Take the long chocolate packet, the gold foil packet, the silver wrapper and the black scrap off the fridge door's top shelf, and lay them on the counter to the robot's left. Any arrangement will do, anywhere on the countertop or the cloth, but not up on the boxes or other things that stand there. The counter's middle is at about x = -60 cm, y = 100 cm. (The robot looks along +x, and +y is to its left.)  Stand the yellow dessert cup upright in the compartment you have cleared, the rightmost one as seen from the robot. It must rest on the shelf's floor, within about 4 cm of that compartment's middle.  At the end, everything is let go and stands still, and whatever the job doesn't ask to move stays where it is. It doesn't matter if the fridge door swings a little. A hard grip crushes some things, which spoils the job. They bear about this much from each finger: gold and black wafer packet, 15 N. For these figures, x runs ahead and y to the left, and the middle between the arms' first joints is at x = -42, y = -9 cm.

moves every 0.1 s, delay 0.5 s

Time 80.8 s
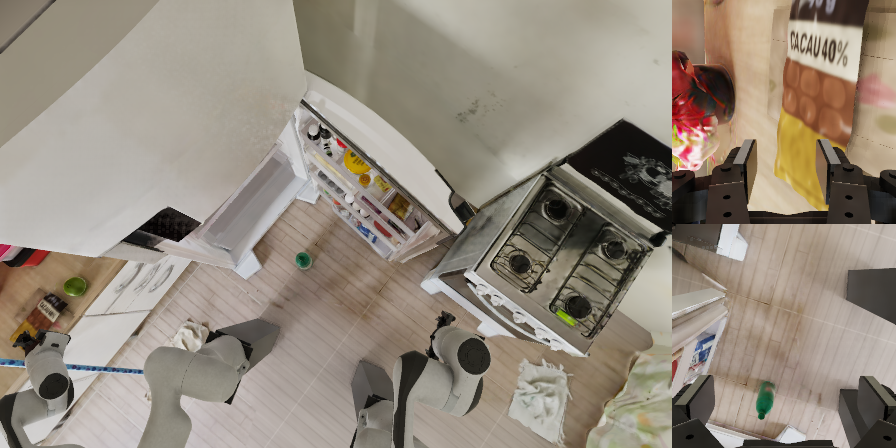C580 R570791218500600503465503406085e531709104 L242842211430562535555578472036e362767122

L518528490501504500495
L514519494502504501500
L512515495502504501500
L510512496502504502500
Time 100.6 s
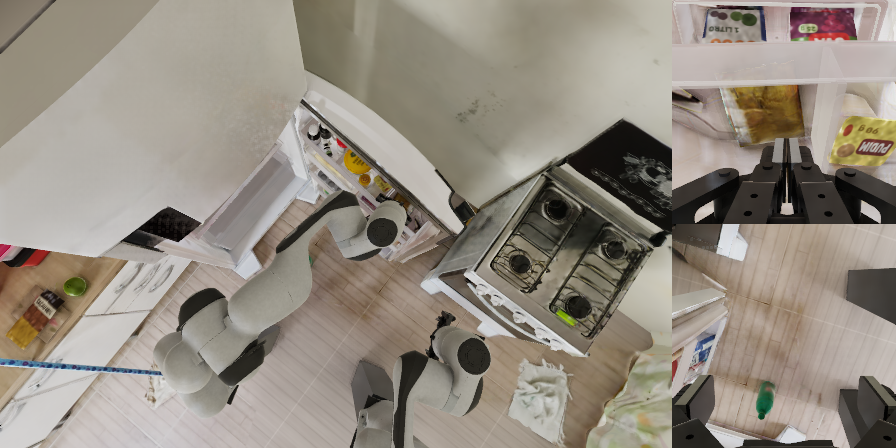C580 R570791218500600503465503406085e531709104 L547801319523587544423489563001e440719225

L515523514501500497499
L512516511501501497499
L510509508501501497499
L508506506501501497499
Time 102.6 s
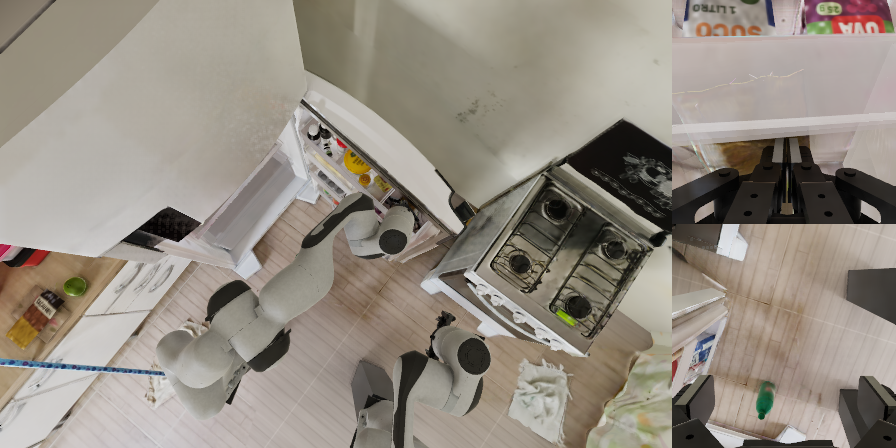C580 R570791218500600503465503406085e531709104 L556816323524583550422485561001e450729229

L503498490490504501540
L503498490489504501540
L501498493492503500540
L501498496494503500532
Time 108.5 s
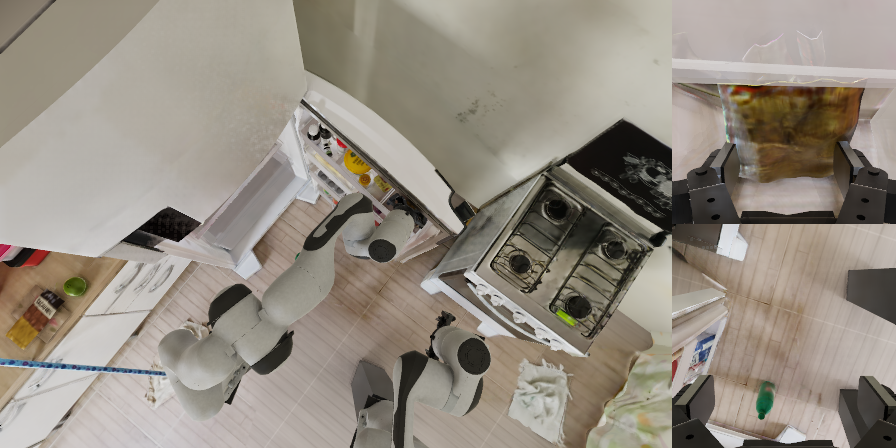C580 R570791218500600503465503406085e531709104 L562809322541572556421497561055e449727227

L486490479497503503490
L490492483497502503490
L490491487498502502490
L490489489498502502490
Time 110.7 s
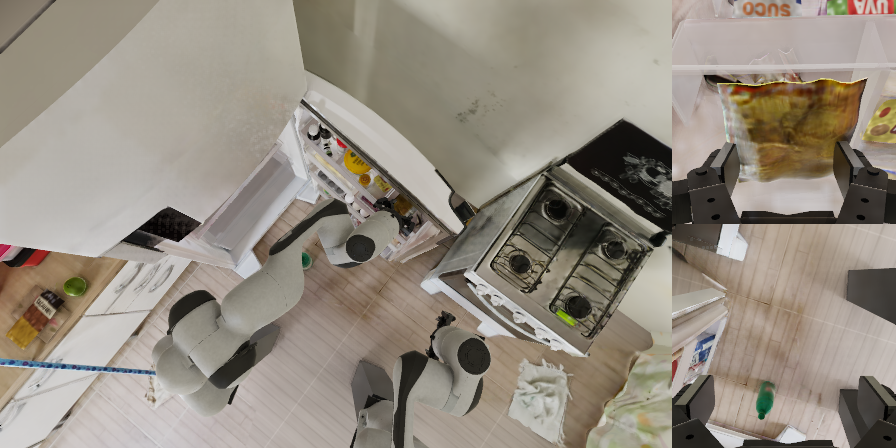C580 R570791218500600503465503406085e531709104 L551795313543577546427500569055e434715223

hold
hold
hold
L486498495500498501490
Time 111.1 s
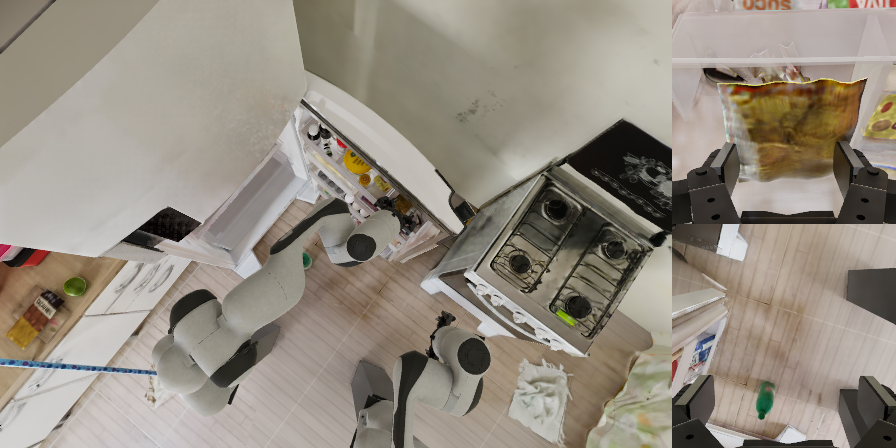C580 R570791218500600503465503406085e531709104 L552795314544577546427500569055e435715224

L471497490498495502490
L458496486497493502490
L445495481496491503490
L437493477496490504490
L434493475496490504490
L433494473495490505490
L432495472495489505490
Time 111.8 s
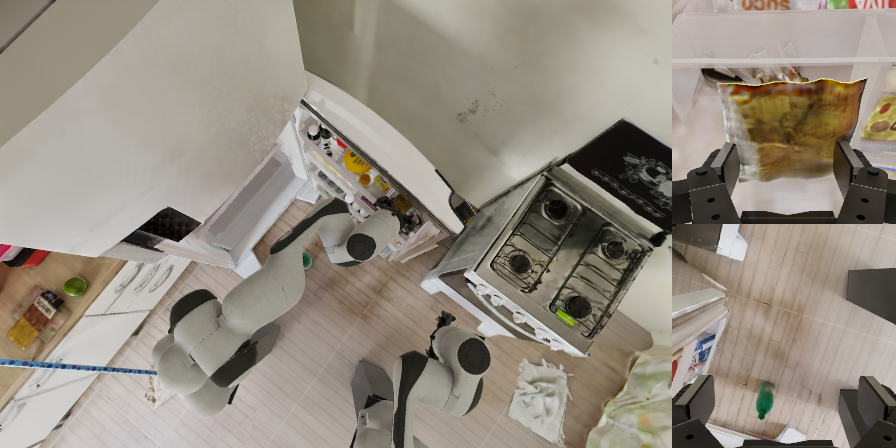C580 R570791218500600503465503406085e531709104 L550795314543577547426500567055e433714223

L433496472495489505490
L433496472495489505490
L433497472494489504490
L434497472494490504490
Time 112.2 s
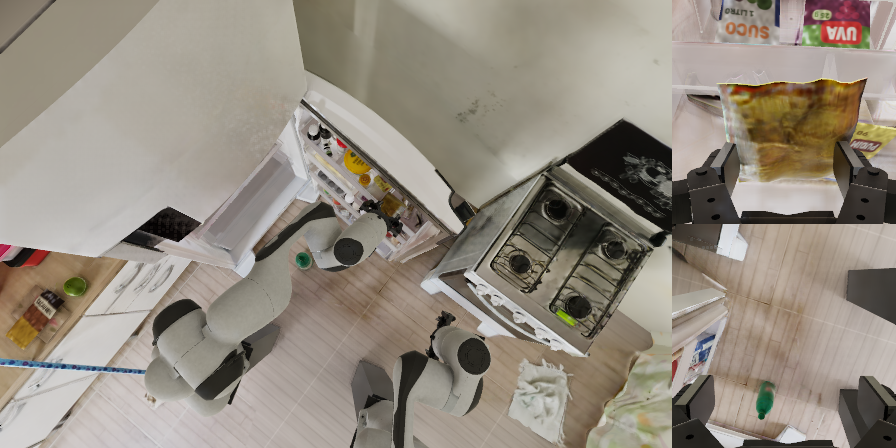C580 R570791218500600503465503406085e531709104 L537793310538579547422501562055e427709217

L434497472495490504490
L434497472495490504490
L435497472495490504490
L435497471495490503490
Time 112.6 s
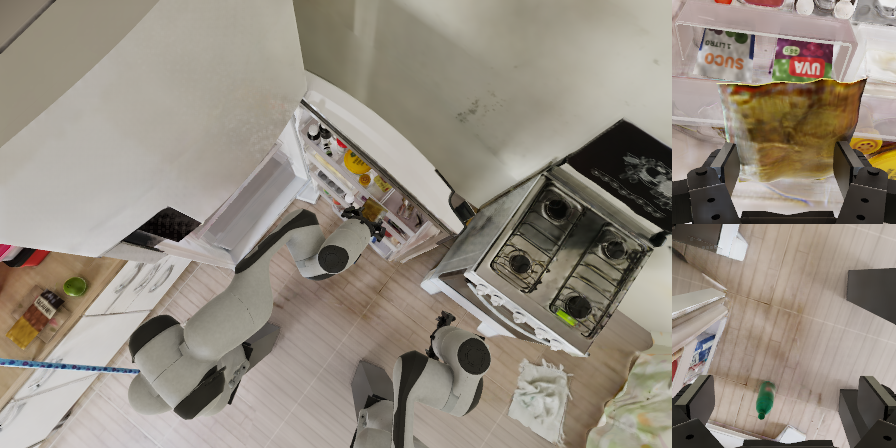C580 R570791218500600503465503406085e531709104 L523792306532582547417500555055e418705209

L435497471495490503490
L436498471495490503490
L436498470494490503490
L437498470494490503490
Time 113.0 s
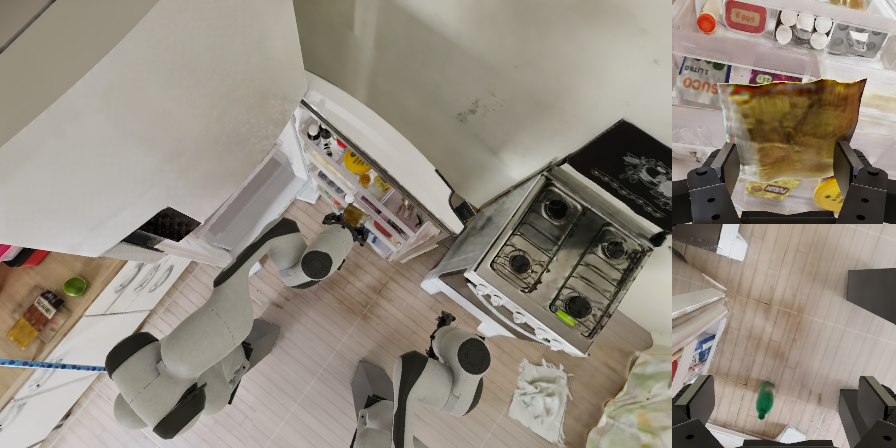C580 R570791218500600503465503406085e531709104 L508791301526585546413500549055e410702201

L438498470495491502490
L438499470495491502490
L438500470495492502490
L438500469495492502490
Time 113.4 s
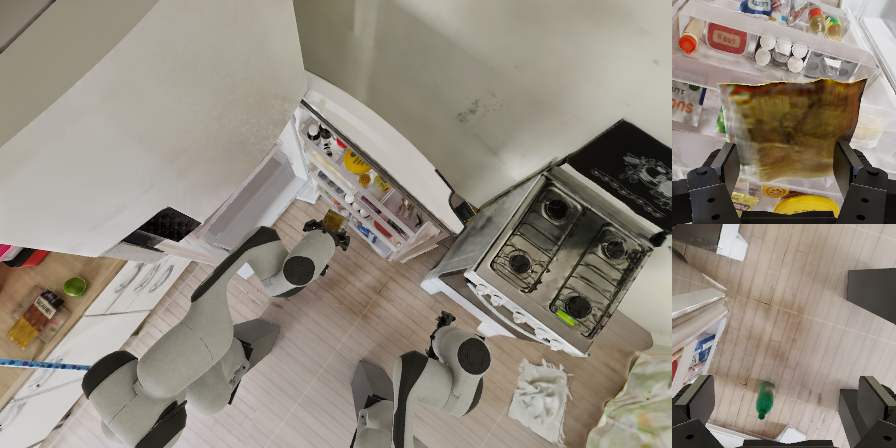C580 R570791218500600503465503406085e531709104 L494789296520587544409500542055e401701192

L439500469495492502490
L439500469494492502490
L440501469494493502490
L441501468495493502490
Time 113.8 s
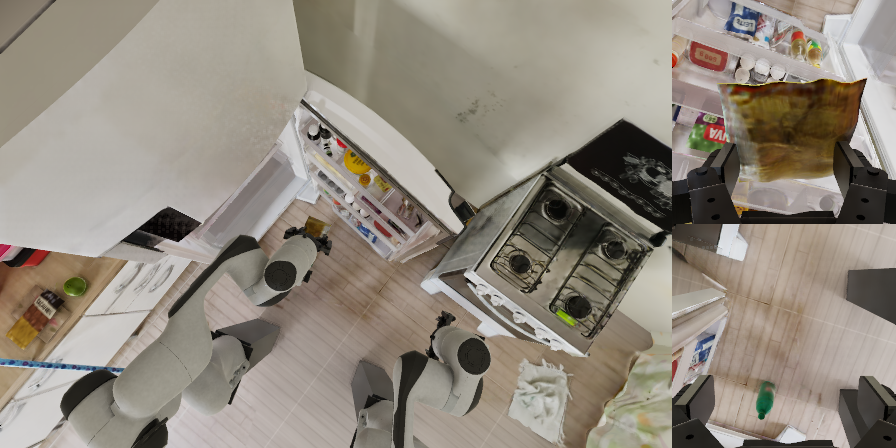C580 R570791218500600503465503406085e531709104 L480788291515590542406500534055e392702183

L441502468495494501490
L443502467495494501490
L443503467495494501490
L443503467494494501490
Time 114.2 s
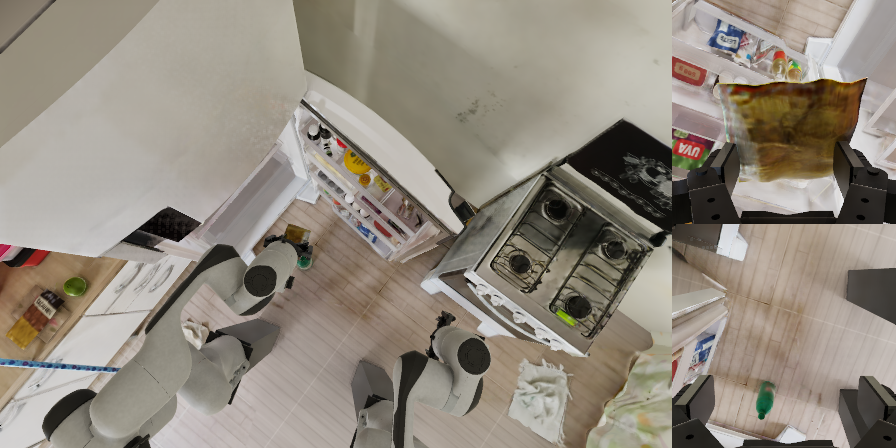C580 R570791218500600503465503406085e531709104 L466787286510592538403500526055e384705174

L445504467494494500490
L445504466495494500490
L446505466495494500490
L447505465495495500490
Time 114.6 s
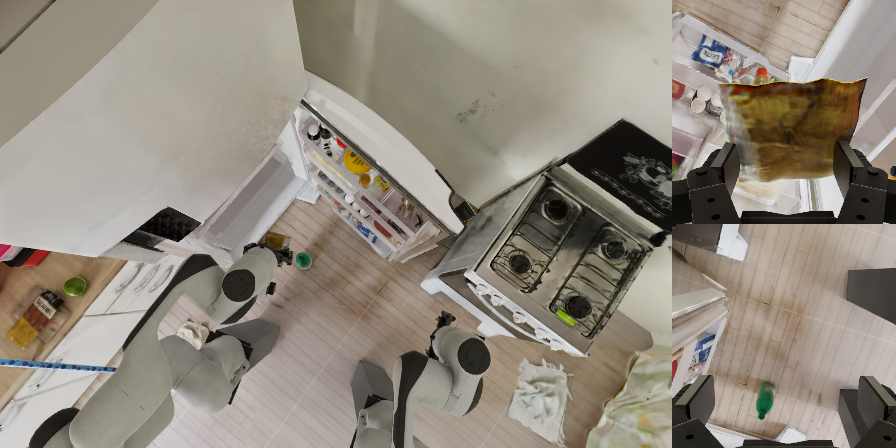C580 R570791218500600503465503406085e531709104 L451785280506593535402499520055e376710164

L448506465495495500490
L449507465495495499490
L450508465495495500490
L450509465495496500490
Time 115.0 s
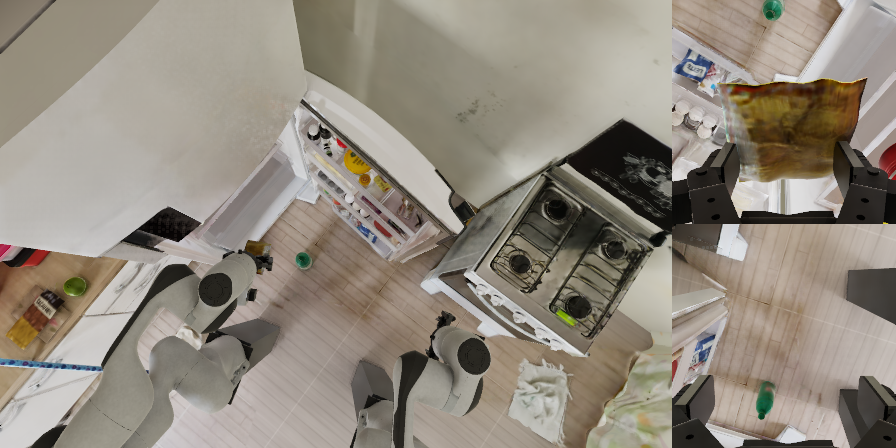C580 R570791218500600503465503406085e531709104 L437784274503595530401499513055e370717154

L450509465496496500490
L450509466496496500490
L449510467497496501490e491553464
L449512467497496501490e493553466
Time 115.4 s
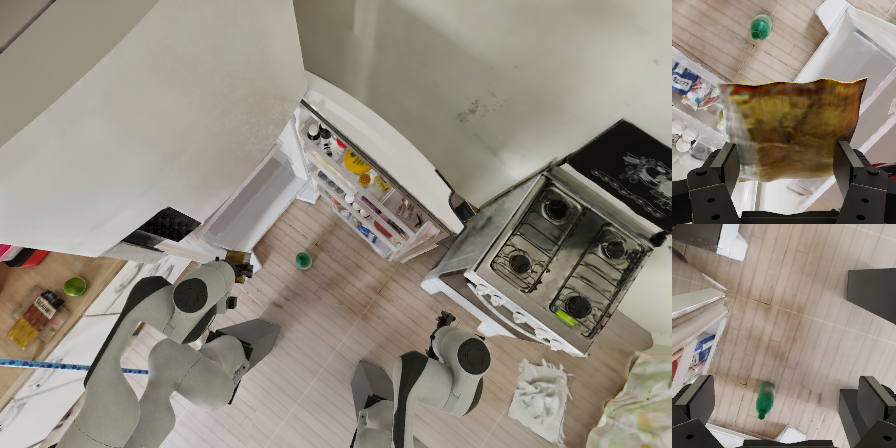C580 R570791218500600503465503406085e531709104 L424784266502597525400500507055e366726144

L451513468497496501490
L451514469497497501490
L451515471497497501490
L451516472497497501490
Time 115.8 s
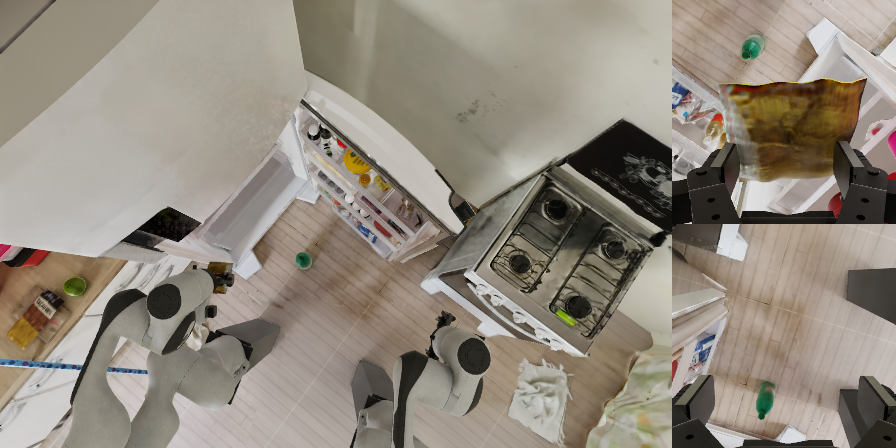C580 R570791218500600503465503406085e531709104 L411783259501598520400501502055e365736135

L451518474497497501490
L451520475498497501490
L452521477498497501490
L453524480498497501490e523527480
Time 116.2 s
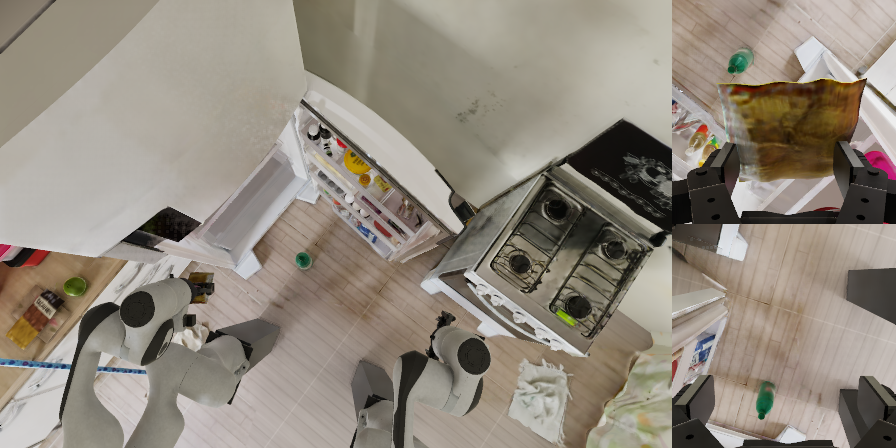C580 R570791218500600503465503406085e531709104 L397784252501599517400501498055e366746128

L454526483498497502490e524520483
L455527486498498502490
L457530491
L459533498500499502490
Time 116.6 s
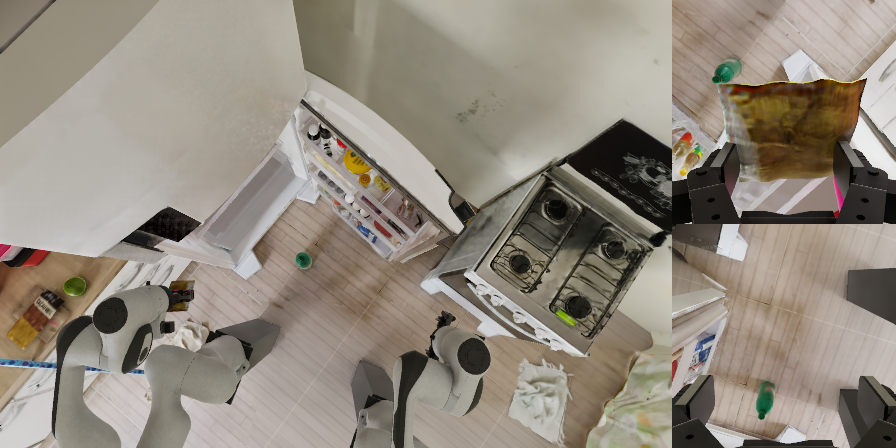C580 R570791218500600503465503406085e531709104 L383786246501599514400501494055e371753122

L461534504e511498497
L463535510502500501490e508492500
L463536513503500502490
L463537514503499502490
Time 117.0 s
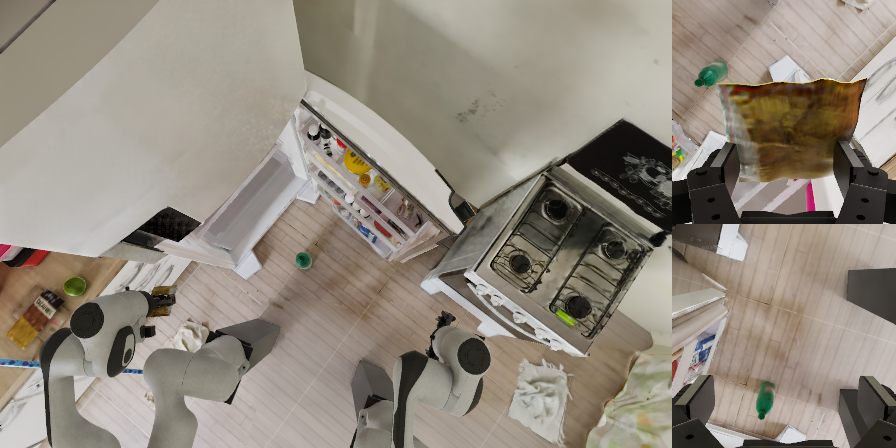C580 R570791218500600503465503406085e531709104 L369791243500599513400501491055e376756119

L464536515503499502490
L464535515503500502490
L463532515503500502490
L461530516504500502490
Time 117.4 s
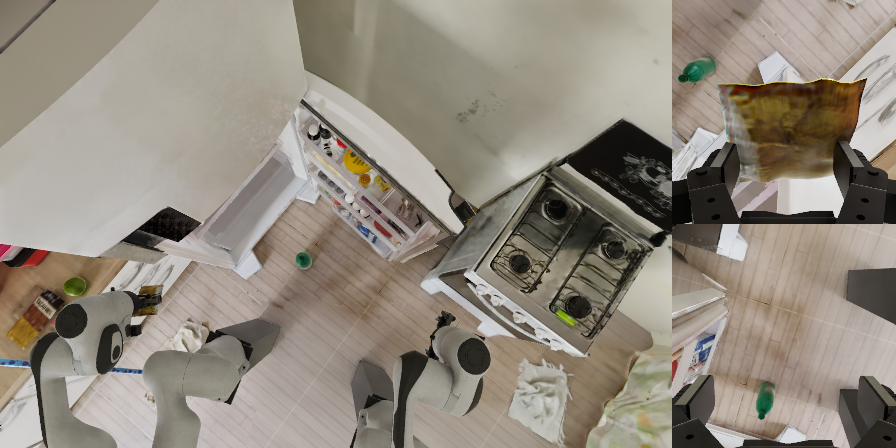C580 R570791218500600503465503406085e531709104 L356798245500599516401502489055e378755119

L460528517504499502490
L461527518504500502490
L462527520504500502490e470496515
L462527522505500502490e466499515
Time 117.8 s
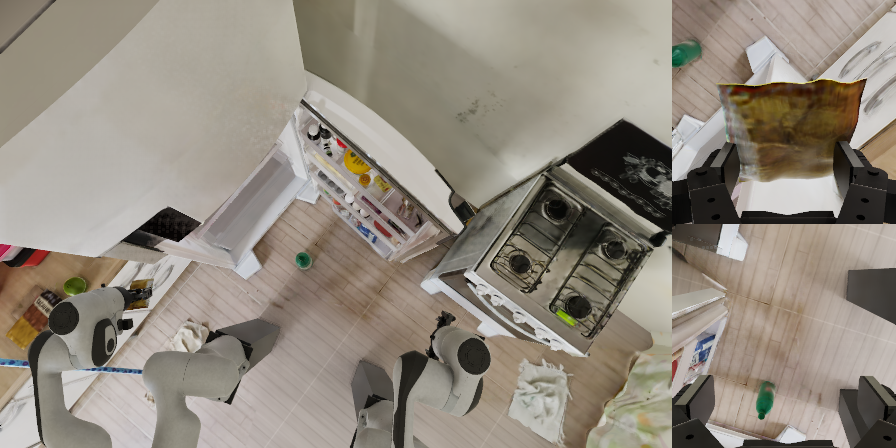C580 R570791218500600503465503406085e531709104 L345807249499598520401501487055e377752121

L463526523505500502490
L463525523506500501490
L462525523506499502490
L462525523506499502490
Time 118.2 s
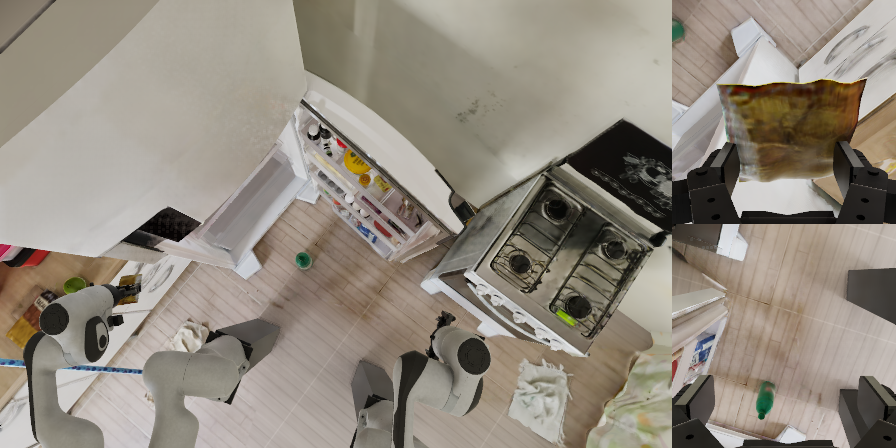C580 R570791218500600503465503406085e531709104 L332813253497597525401501484055e373749123

L463525523506500502490
L464525524506500502490
L464525524506500502490
L464526525507500502490
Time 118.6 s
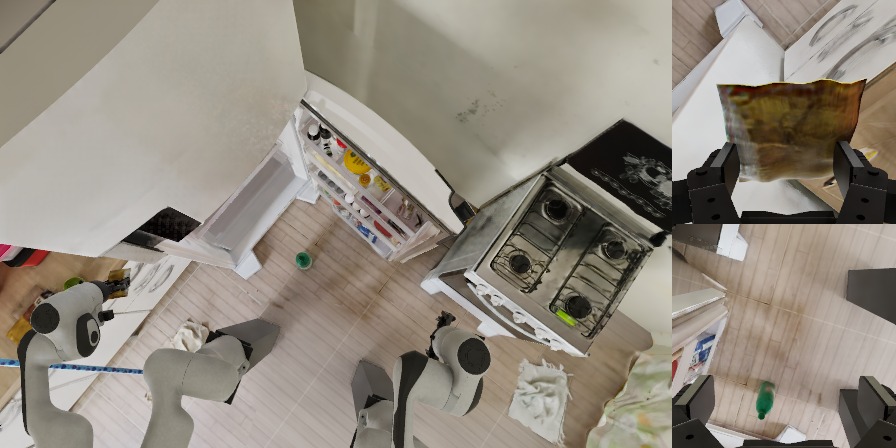C580 R570791218500600503465503406085e531709104 L320819258495595531402501482055e365749127

L465527525507500501490
L466528525507500501490
L468529526507500501490
L469530528508500501490
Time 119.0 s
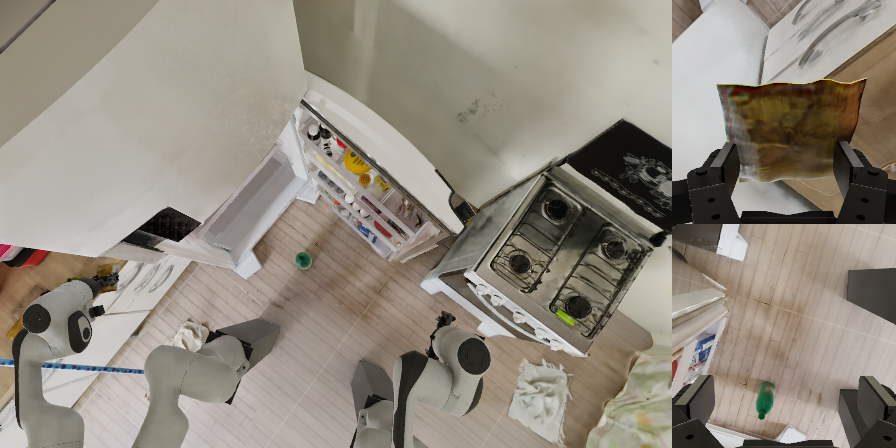C580 R570791218500600503465503406085e531709104 L307825262492592537402500479055e358751131

L471531529508500501490
L472534530508500500490
L474537530508500500490
L475538530508501500490
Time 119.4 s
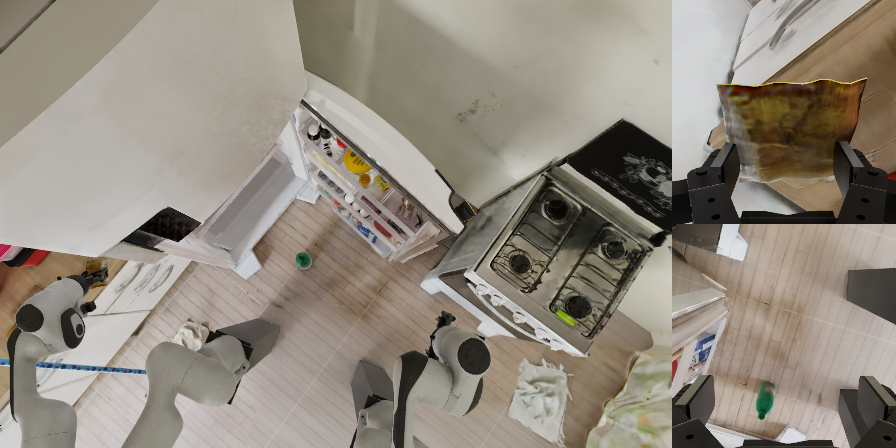C580 R570791218500600503465503406085e531709104 L294832266489590542403499476055e350754135

L479542530508501500490
L482544530507501499490
L487543528506502499490e477540520
L493537526505502499490e481533518
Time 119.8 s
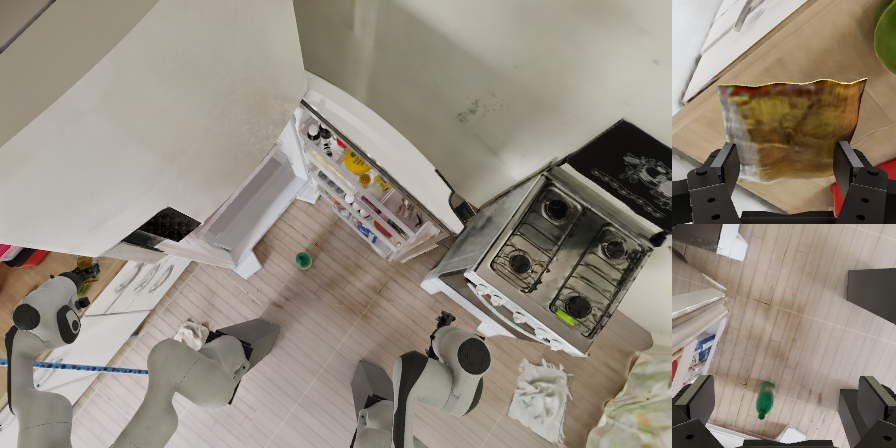C580 R570791218500600503465503406085e531709104 L282839270486588546404498474055e343760139

L498533524504502499490
L501529521504502500490
L504526519503503500490
L507525517503503500490
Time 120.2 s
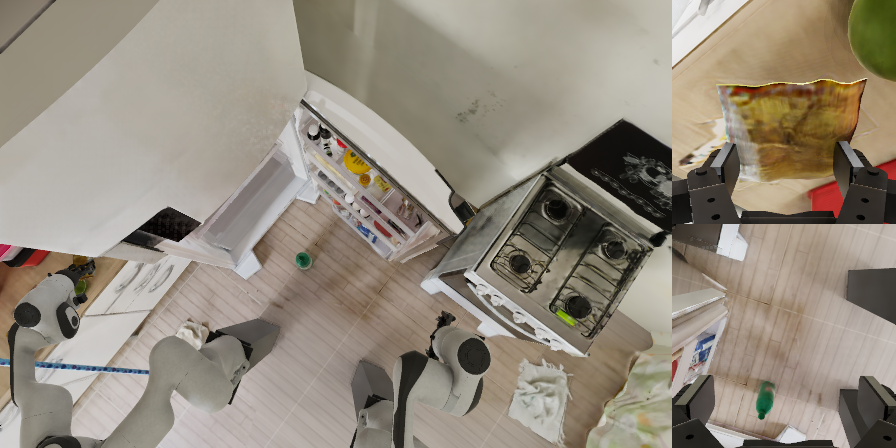C580 R570791218500600503465503406085e531709104 L273849274484585550404499472055e337767144

L510523516503503499490
L511520515503503499490e493511509
L512519515503503499490e493509510
L512519514502503499490
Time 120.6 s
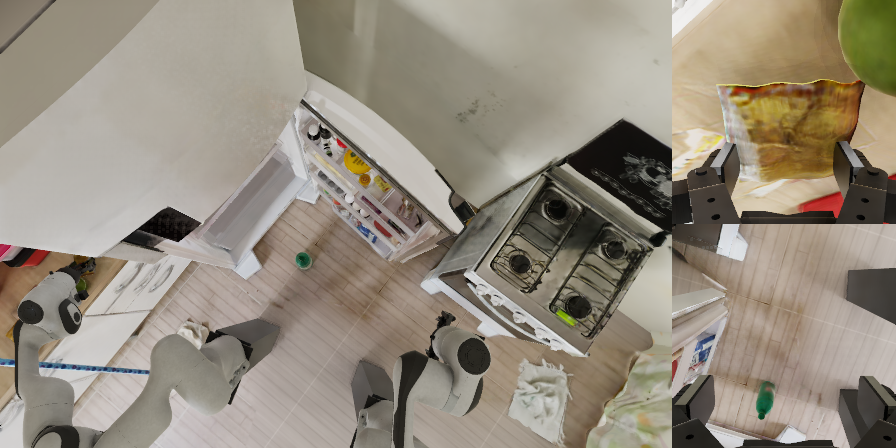C580 R570791218500600503465503406085e531709104 L269855276484585551404499472055e333772147

L513520513
L513518513
L513516512
L513513512
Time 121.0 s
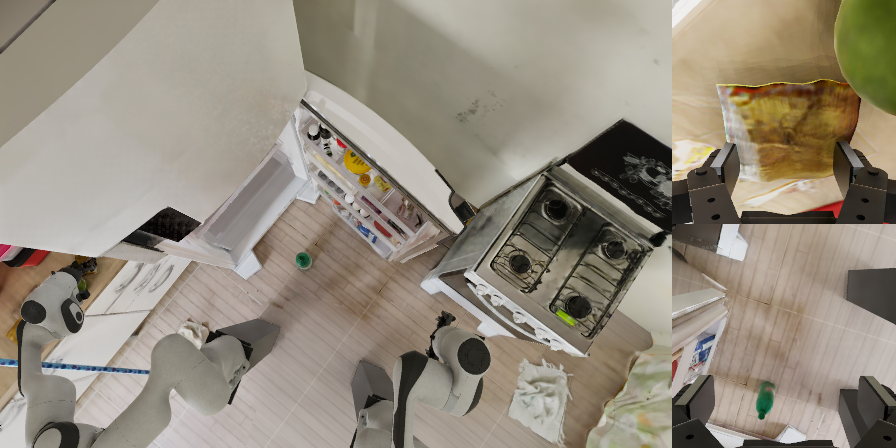C580 R570791218500600503465503406085e531709104 L268858277484584552404499472055e332774148

L514512512
L514511512
L514511512
L513510511
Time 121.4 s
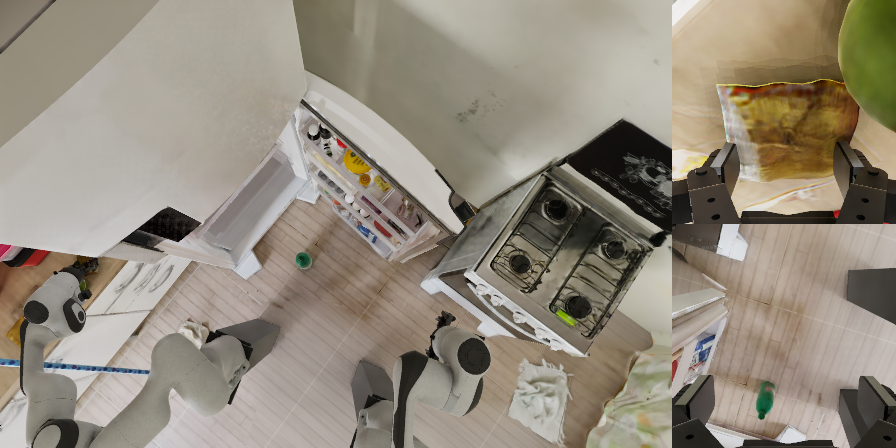C580 R570791218500600503465503406085e531709104 L268861277484584552404500472055e332775149

L509506509
L505503505
L503503501
L501503498
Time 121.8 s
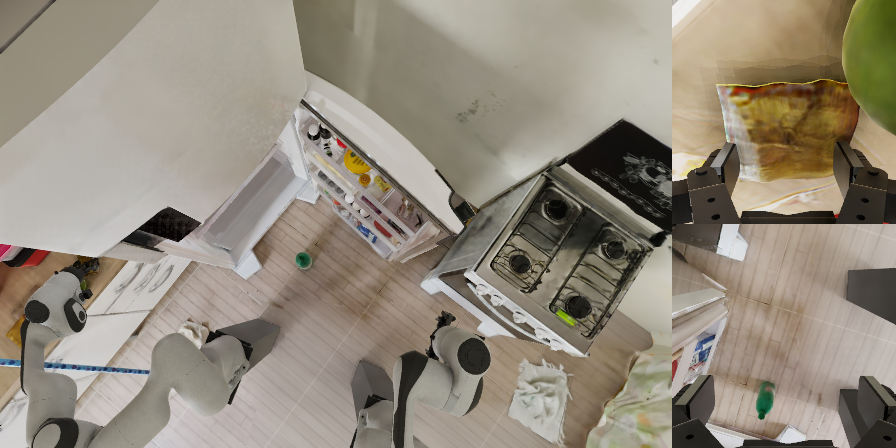C580 R570791218500600503465503406085e531709104 L269862278485584552404500473055e331775150

L501503498
L500502497
L500502497
L500502497
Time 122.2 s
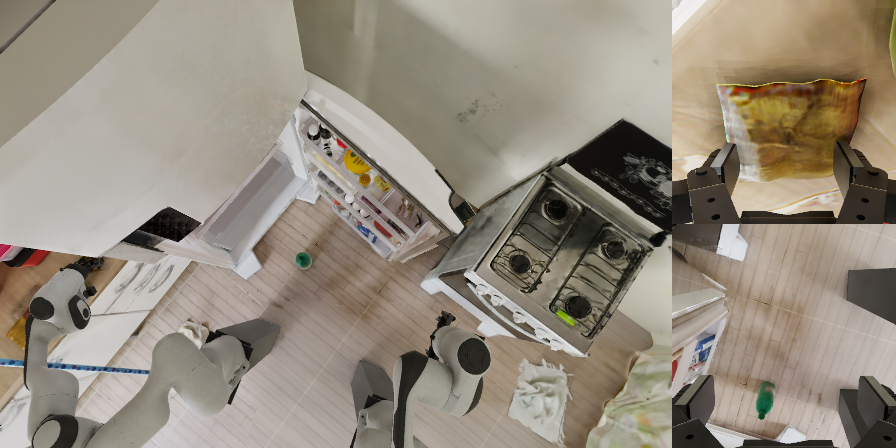C580 R570791218500600503465503406085e531709104 L271863280486583554403500475055e330776151

L500502497
L500502497
L500502497
L500502497
L500502497499499500521
L500502497499499500521
L501502497499499500521
L500501498499500500514
L500499498499500500505
L499498499
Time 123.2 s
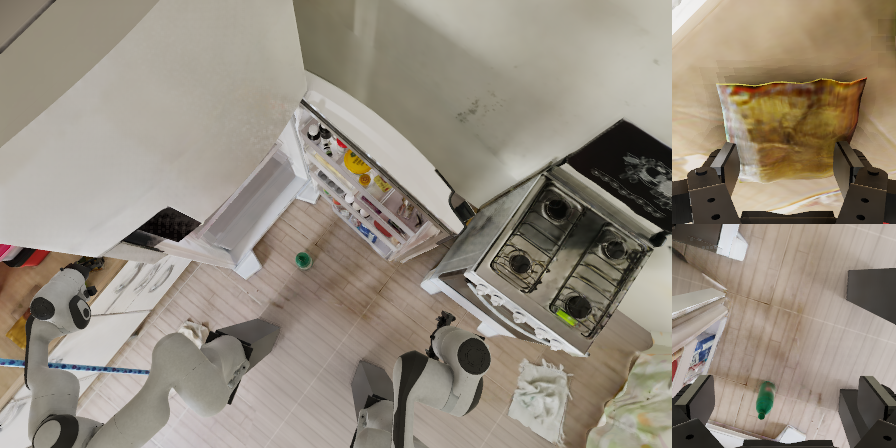C580 R570791218500600503465503406085e531709104 L271863281486583554403500475055e330777151

L500498499
L500496501
L500495502
L500495502
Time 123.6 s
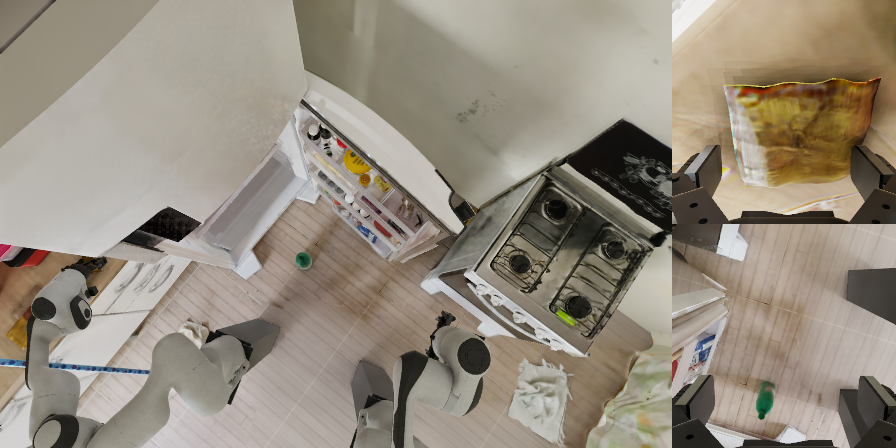C580 R570791218500600503465503406085e531709104 L271864280486583554404501474076e330777151

L500495502
L500495502
L501486501
L502477500
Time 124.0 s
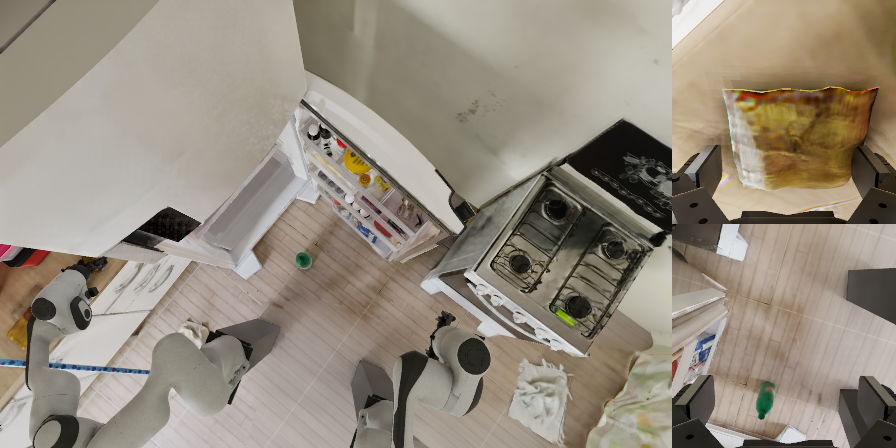C580 R570791218500600503465503406085e531709104 L271865279486584553404501473076e330777151

L507459495
L513446490
L513457488
L512475488
L510493490
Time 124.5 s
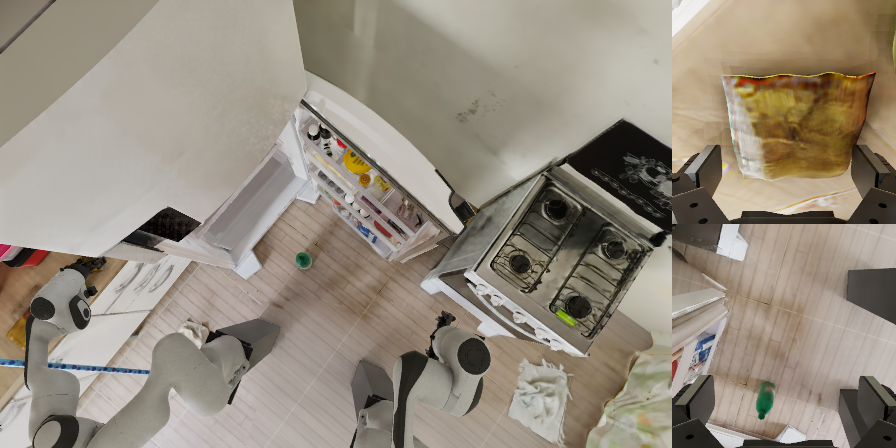C580 R570791218500600503465503406085e531709104 L271862281485583554404500474076e331776150

L509502494
L508503497
L505503497
L502502497
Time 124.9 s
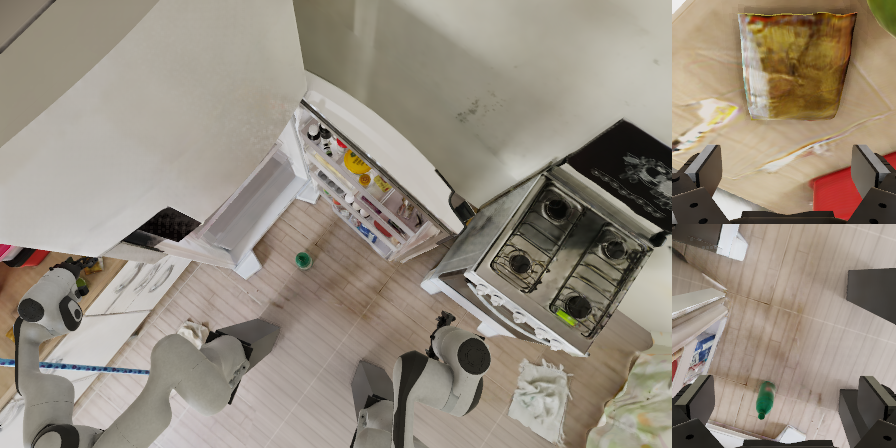C580 R570791218500600503465503406085e531709104 L272848280484582554404498473076e333771147

L500501497
L499500498
hold
hold
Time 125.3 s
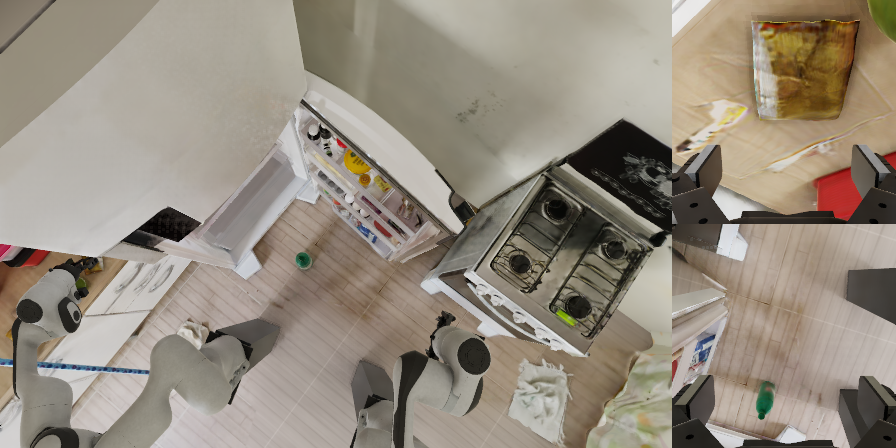C580 R570791218500600503465503406085e531709104 L274848279486583553404500473076e334768147

hold
hold
hold
L512493497499501500500
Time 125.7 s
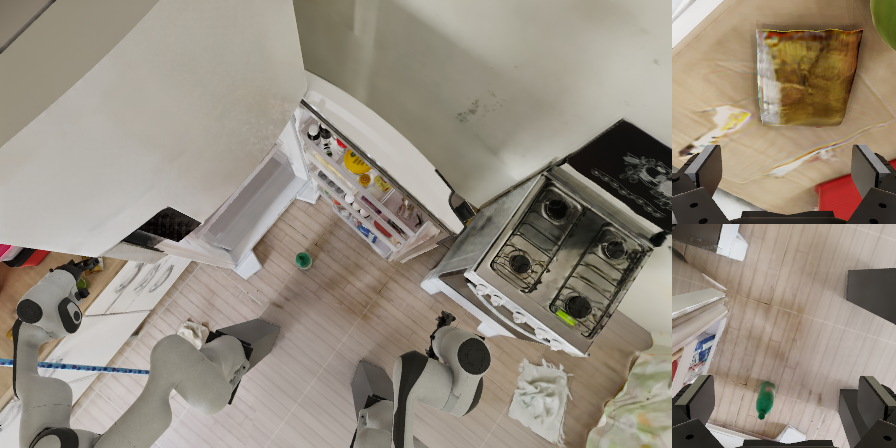C580 R570791218500600503465503406085e531709104 L274848278486584552404500473076e335768147

L525486492497501499500
L535480487496502499500
L540475482494502499500
L542474478491502499500
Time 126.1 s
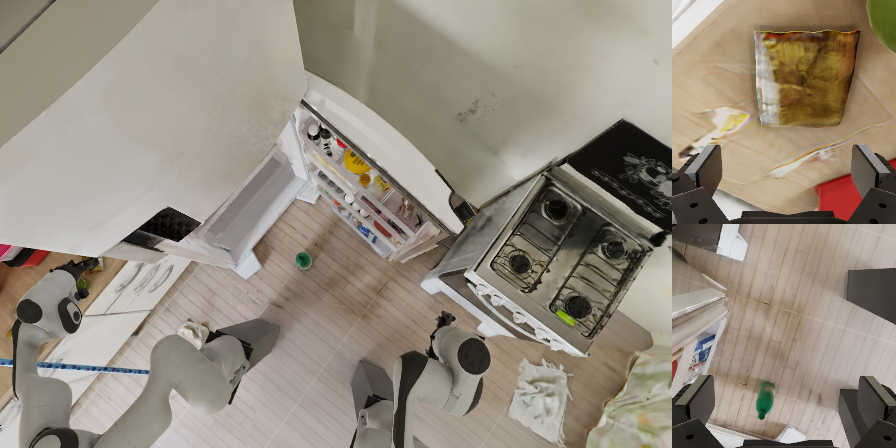C580 R570791218500600503465503406085e531709104 L274848278486584552403500474076e335767146

L543475477490501499500
L543476477490501499500
L543476478490501499500
L542477478490500499500
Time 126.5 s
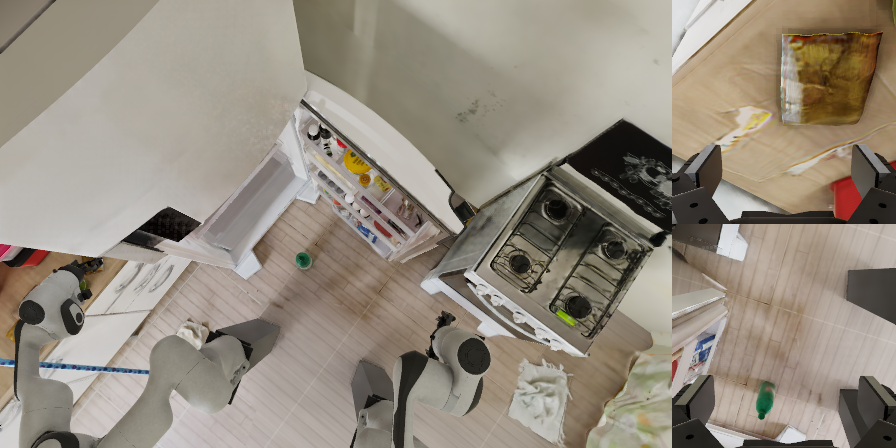C580 R570791218500600503465503406085e531709104 L282845276488585552403501477076e338763144

L541477478491500499500
L540476478491500500500
L539476478491500500500
L539476478491500500500
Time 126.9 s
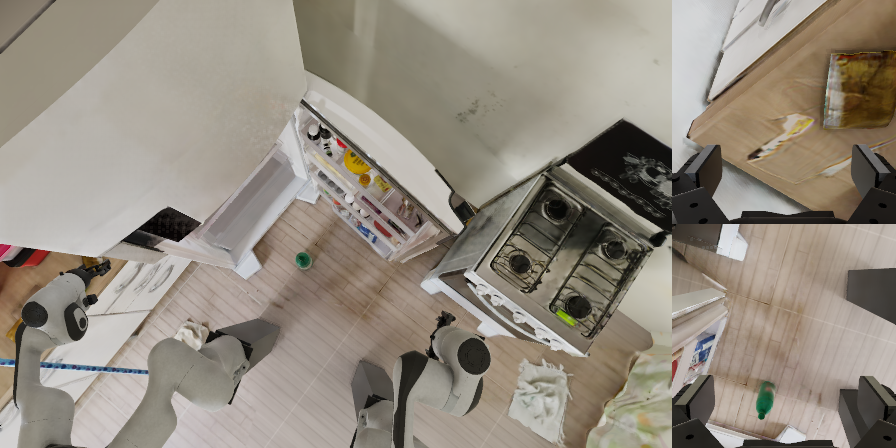C580 R570791218500600503465503406085e531709104 L294837271491588546402501480076e346755139

L539475479492500500500
L538475479492500500500
L537474479492500500500
L537474479493500501500
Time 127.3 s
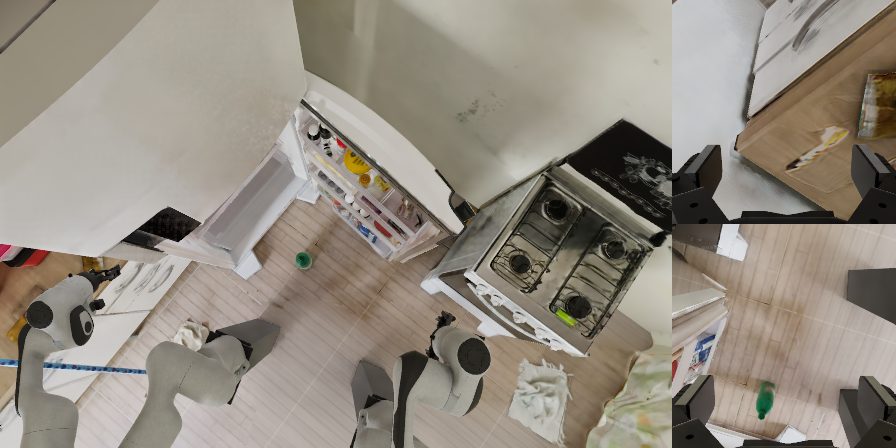C580 R570791218500600503465503406085e531709104 L307831266494592540402501483076e354748135

L536473480493501501500
L537472481494501501500
L537470481495501500500
L536469481496501500500
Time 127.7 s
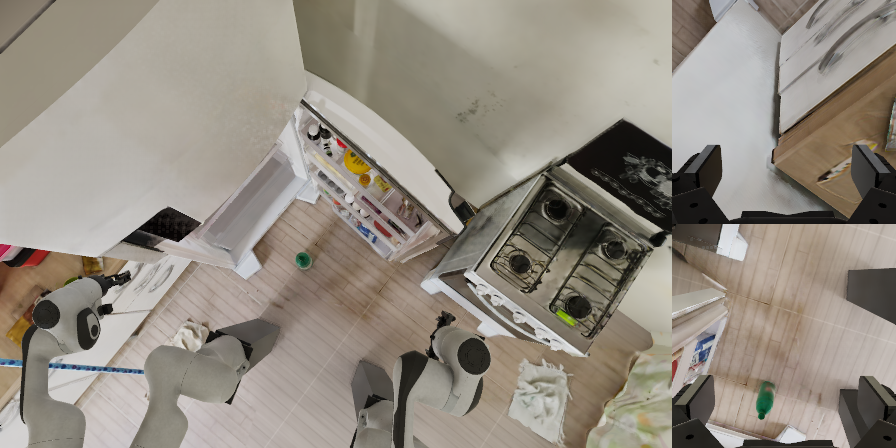C580 R570791218500600503465503406085e531709104 L320825261496594533401501485076e363743131

L536468481496500501460
L536467480497500501460
L536467480497500501460
L541463478497500501460
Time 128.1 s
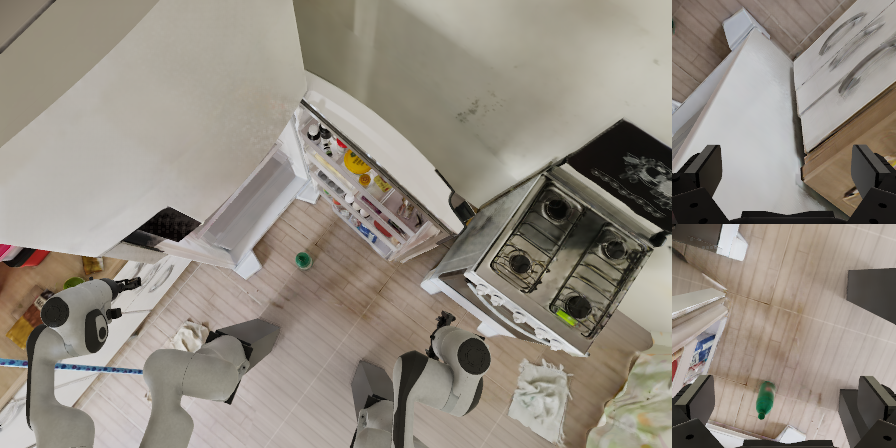C580 R570791218500600503465503406085e531709104 L332819256498597524401501487076e371742128

L546460475496499501460
L550456474497499502460
L552454474497498503464
L549459481500498503473
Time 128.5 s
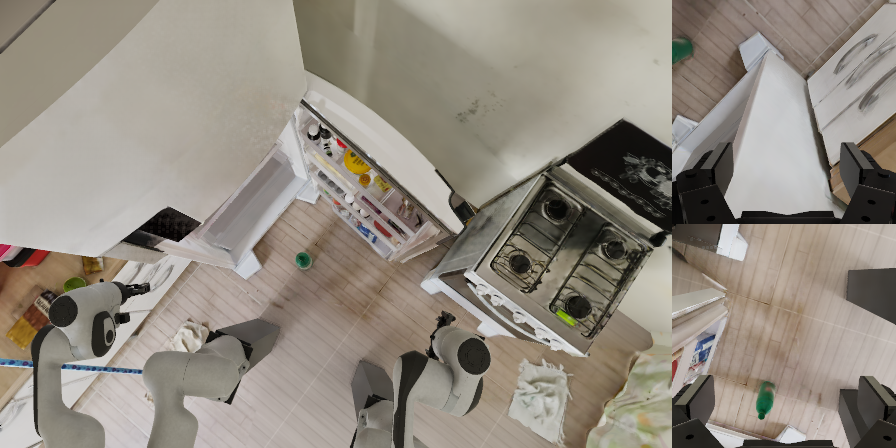C580 R570791218500600503465503406085e531709104 L344812251500598518400501490054e377744124

L546465488501498503483
L543471494502499502492e494520494
L543475500503499502500e489513498
L543478504503500502500
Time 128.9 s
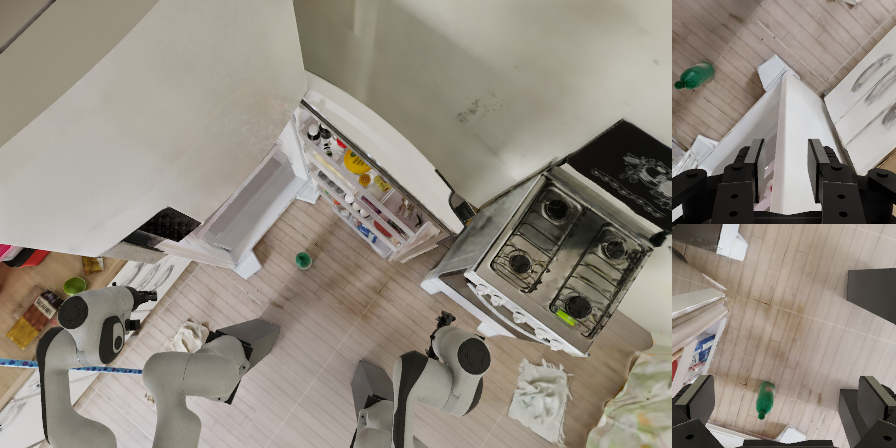C580 R570791218500600503465503406085e531709104 L360801245501599511400502493018e381749120

L542480507504500502500
L543483510504500502499
L544484514505500502499
L544485518506501502499
